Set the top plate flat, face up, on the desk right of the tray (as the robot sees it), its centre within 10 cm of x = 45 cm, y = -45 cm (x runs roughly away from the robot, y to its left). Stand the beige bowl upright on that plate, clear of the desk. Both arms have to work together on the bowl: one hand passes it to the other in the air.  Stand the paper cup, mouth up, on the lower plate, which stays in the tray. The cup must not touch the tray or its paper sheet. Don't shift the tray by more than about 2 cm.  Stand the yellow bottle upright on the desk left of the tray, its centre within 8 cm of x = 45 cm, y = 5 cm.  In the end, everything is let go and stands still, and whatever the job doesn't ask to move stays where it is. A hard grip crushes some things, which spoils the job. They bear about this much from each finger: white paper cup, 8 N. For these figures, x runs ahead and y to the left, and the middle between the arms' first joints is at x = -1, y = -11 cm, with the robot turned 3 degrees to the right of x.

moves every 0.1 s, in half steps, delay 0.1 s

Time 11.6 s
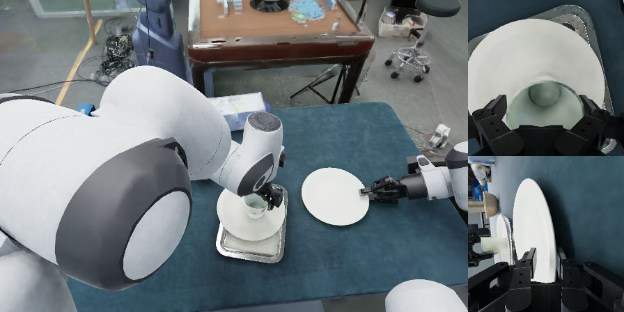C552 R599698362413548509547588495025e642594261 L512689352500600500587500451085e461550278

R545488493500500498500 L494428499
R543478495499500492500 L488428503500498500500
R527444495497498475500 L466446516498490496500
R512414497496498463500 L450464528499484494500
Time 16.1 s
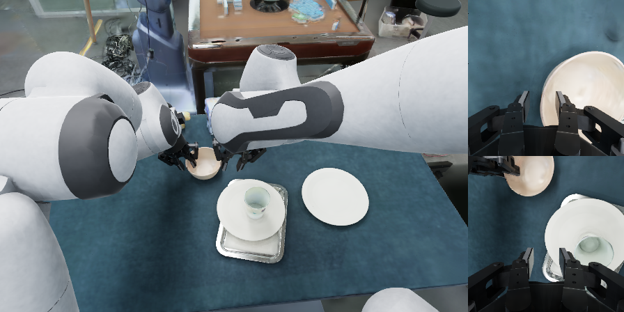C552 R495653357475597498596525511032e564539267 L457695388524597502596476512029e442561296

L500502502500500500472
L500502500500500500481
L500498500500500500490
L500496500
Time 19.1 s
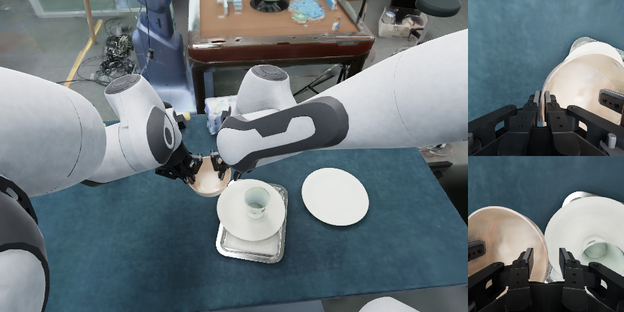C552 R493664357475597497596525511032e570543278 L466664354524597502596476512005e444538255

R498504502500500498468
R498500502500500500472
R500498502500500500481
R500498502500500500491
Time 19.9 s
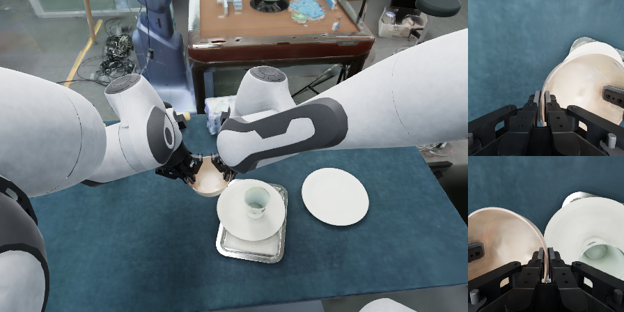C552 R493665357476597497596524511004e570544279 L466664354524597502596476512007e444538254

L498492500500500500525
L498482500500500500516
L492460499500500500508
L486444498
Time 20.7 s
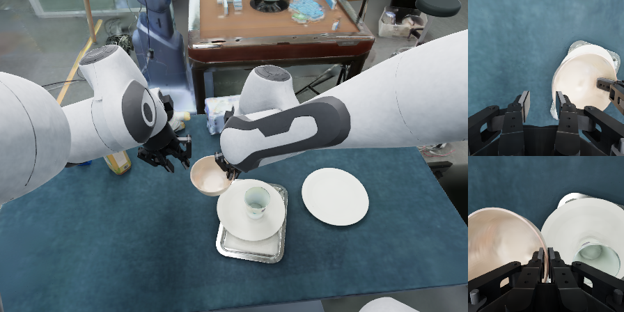C552 R498665357476597497596524511004e570543276 L458647356523597503597477511032e442537248

R608500507 L414490558497500510526
R616498508 L405498569497500510526
R624498507e532492466 L398500574499500512522
R620498507e551498476 L401498573499502512514
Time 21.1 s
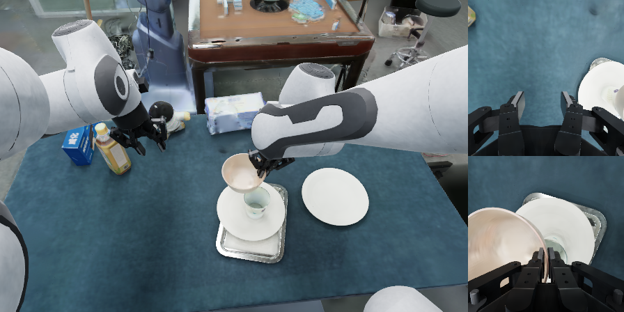C552 R523665360477597497597524511004e574541269 L437646369515599502598485512053e439539257

R620498508 L405498571497502512505
R622500509 L401500573497500510500
R616508508 L401500573499500510500
R612514508 L403498571499500510500
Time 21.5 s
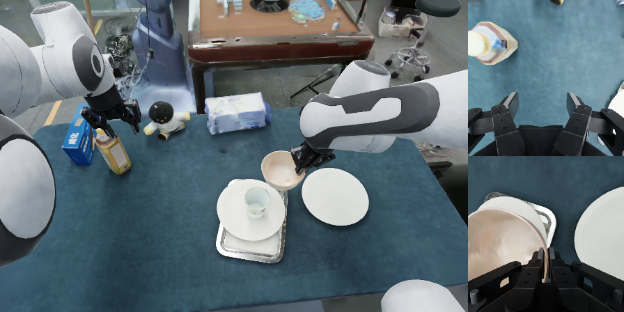C552 R549665362476597497596524511004e584541266 L416646383507600501599493512058e435544271

R610530509 L416498562497500510500
R607540511 L429500556497502508500
R601556510 L455500537499502506500
R599564512e587544527 L473500525
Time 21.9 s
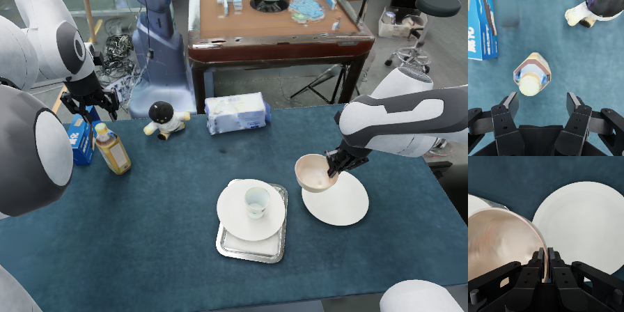C552 R572673363476597497596524511004e594545268 L400646394501600500599499511058e432550281

R587562511e582546524 L493498509
R575554511 L499500506
R547532510
R527518509
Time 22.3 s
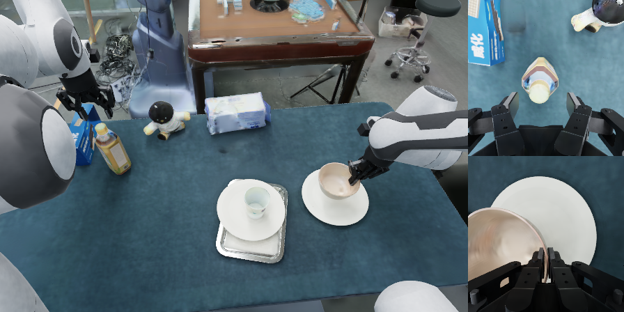C552 R589685364476597497596525511004e607552272 L399645395500600500599500511058e431551283

R507508505
R504504502
hold
hold
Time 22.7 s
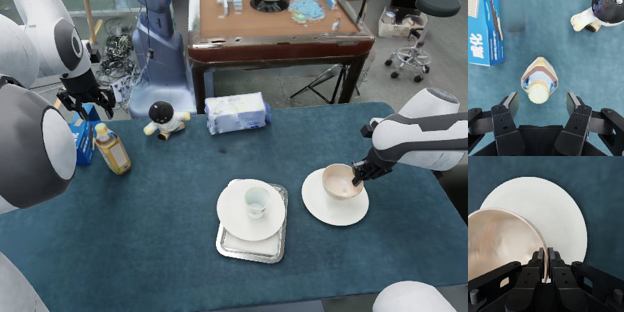C552 R590685365476597497596524511004e608554273 L399645395500600500599500511058e431551284

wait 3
R500504500 L496508498
R500508500 L491514493
R500520500 L491532491
R502530500 L493544493
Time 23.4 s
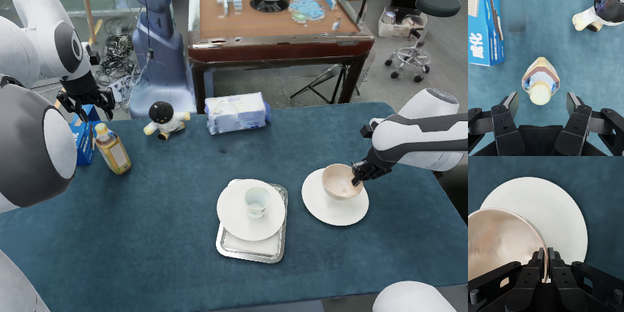C552 R590687365476597497596525511004e609555273 L398648394500600500599500511058e431552284

R500534500 L496548498
R502530500 L498542500
R502522502 L500524498
R502516502 L500516498
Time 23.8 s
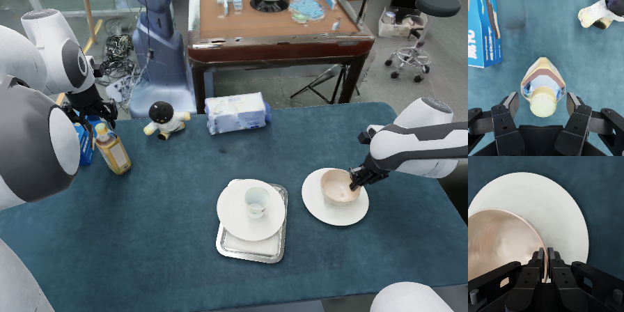C552 R590693364476597497596525511004e611557276 L397657394500600500599500511058e430553286

R502510502 L500506498
R502506500
R500504502500500500527
R500502502500500500527
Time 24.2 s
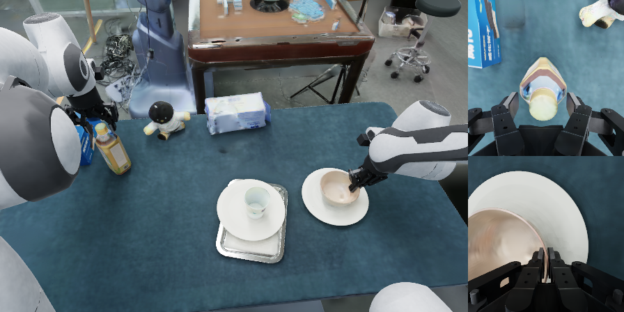C552 R590694365476597497596525511007e612558277 L397658394500600500599500511058e430553286

R500502500500502500525
R502502500500502498516
R500502500500500498507
hold
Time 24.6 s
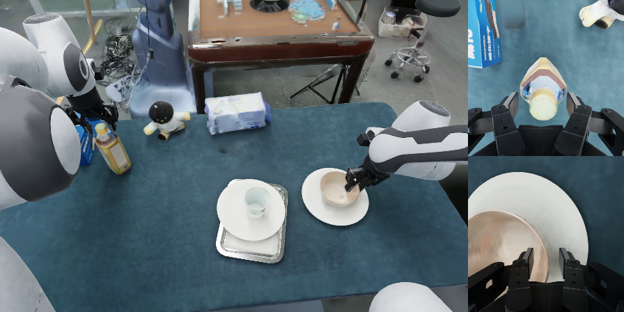C552 R590695365476597497596524511032e612559277 L397658394500600500599500511058e430553286

hold
hold
hold
hold
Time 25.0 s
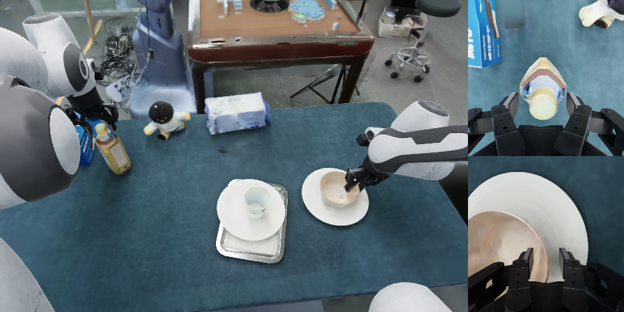C552 R590695365476597497596524511032e611558277 L397658394500600500599500511058e430553286

hold
R502492500 L500500500500500502460
R504486500 L500500500500500502460
R508470499 L500500500500500500460
R510460499 L500500500500500500460
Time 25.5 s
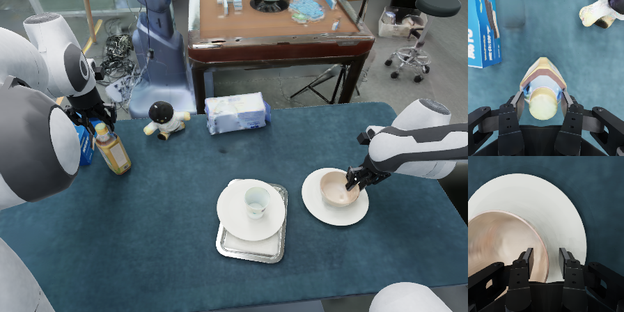C552 R591692365477597497597524511032e610557275 L397658394500600500599500511036e430553286

R512442499 L500500500500500500464
R514434500 L500500500500500500470
R516428500 L500494500500500500470
R518430500e488478462 L500486500500500500470
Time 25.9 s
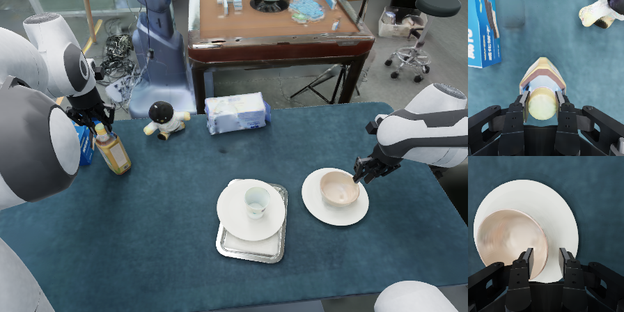C552 R594679365477597497597523511032e607552270 L397658394500600500599500511030e430553286

R514440500e494484467 L502468500
R512450499 L502450498
R506468499 L520448484
R502478498 L536460470
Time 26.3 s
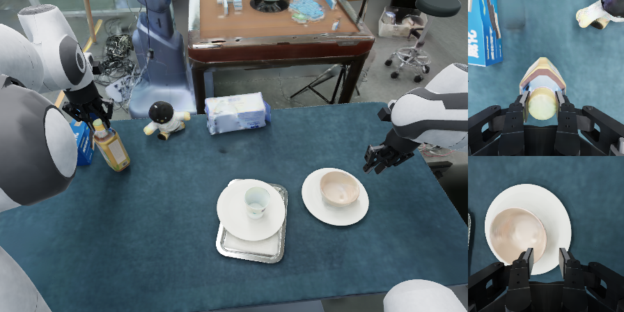C552 R596669366477597497597524511032e604549265 L399651393500600500599500511030e432550282

R502492498 L565480449
L578490437
L587494428
L585494428
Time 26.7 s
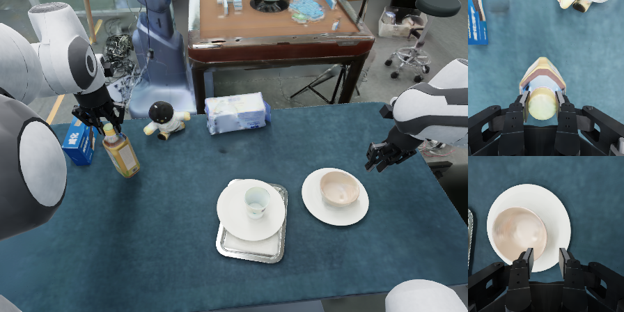C552 R597668365477597497597523511032e603548264 L414649380501600499599500511030e436544271

L585494432
L585494432
L585494432
L585494430
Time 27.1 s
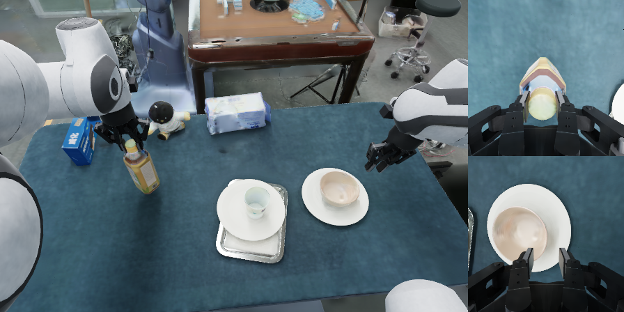C552 R597668365476597497597524511032e603548264 L433648365500600499599500511030e440538256

L583494431
L585496432
L565506449
L547518465
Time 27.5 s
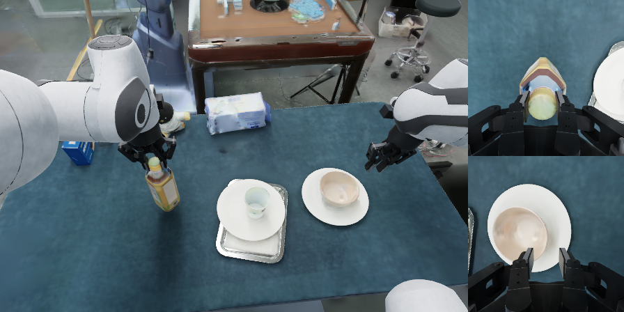C552 R597668366476597497596524511032e603548264 L450649351500600499599500511030e442536245

L518532488
L506536501
L501528506
L501518506
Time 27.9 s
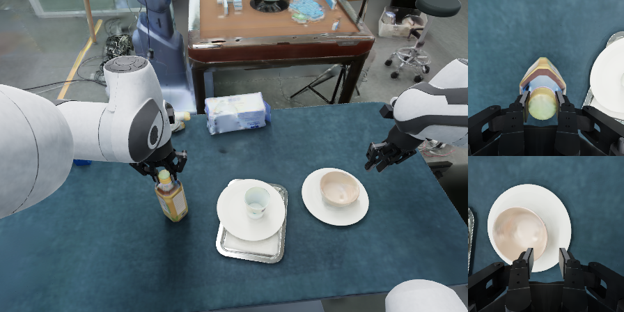C552 R597668366476597497596524511032e603548264 L452657349500600500599500511030e443536244

L502504504
L502500504
L501498506500498500528
L501498506500498500528
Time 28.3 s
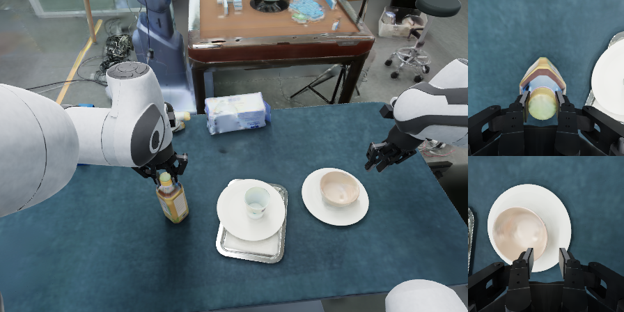C552 R597668365476597497596524511032e603548264 L452658349500600500599500512030e443536246

L502498504500500500528
L500500502500500500521
L500502500500500500512
hold
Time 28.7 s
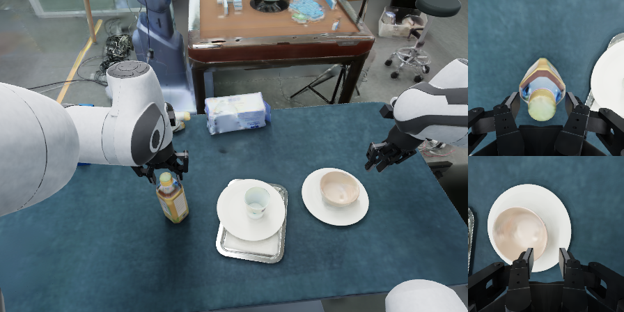C552 R597668365476597497596524511032e603548264 L452658350500600500599500512059e443536246

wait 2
L500494502
L500486502
L500468500
L500454496
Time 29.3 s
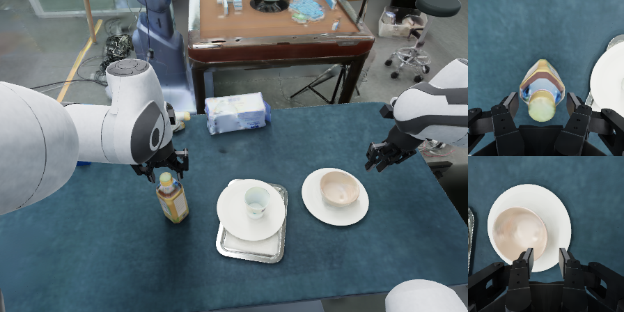C552 R597668365476597497596524511032e603548264 L452655350500600500599500512059e443536244

L500438496
L500434496
L500440496
L500450496
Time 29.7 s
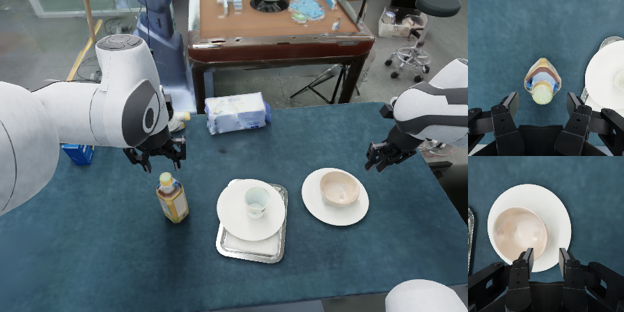C552 R597668365476597497596524511032e603548264 L452642350500600501599500512059e442536239

L500468498
L500478498
L500492496
L500496496
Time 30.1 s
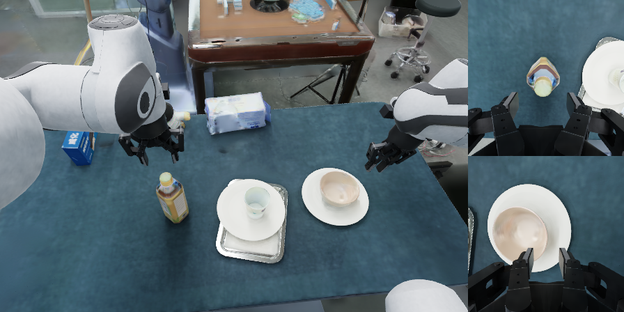C552 R597668365476597497596524511032e603548264 L452638350500600500599500512059e442536237

hold
hold
hold
hold
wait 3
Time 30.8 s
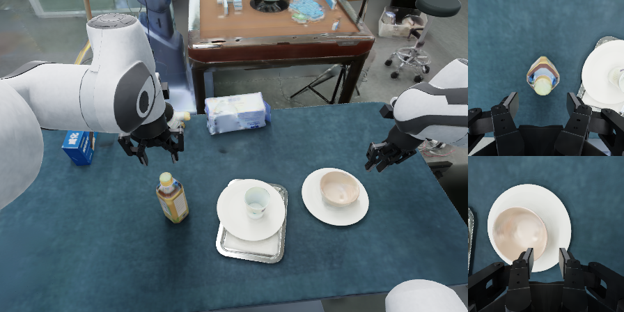C552 R597668365476597497596524511032e603548264 L452637350500600500599500512059e442536236

hold
hold
hold
hold
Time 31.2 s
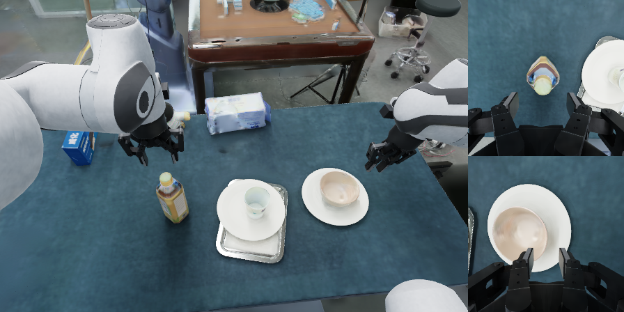C552 R597668365476597497596524511032e603548264 L452637350500600500599500512059e442536236

hold
hold
hold
hold
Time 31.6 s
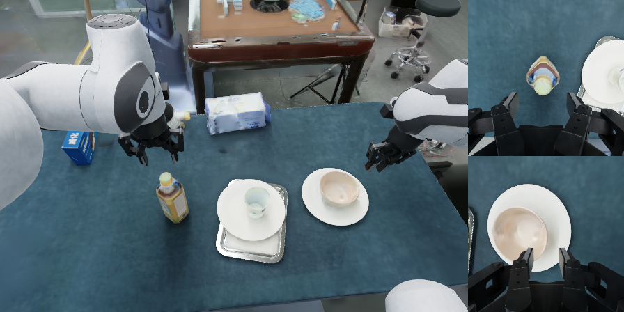C552 R597668365476597497596524511032e603548264 L452637350500600500599500512059e442536236

done
